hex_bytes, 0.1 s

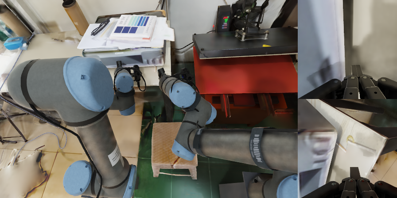R -38 657 473, -26 65 71, 24 76 -61, 0. L -281 717 604, -32 59 74, -2 77 -63, 1. Camera 936, -13 87 48, 99 15 0

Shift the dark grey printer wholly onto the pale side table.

80A7F782B7D082273DFFF800800800800800800FA4
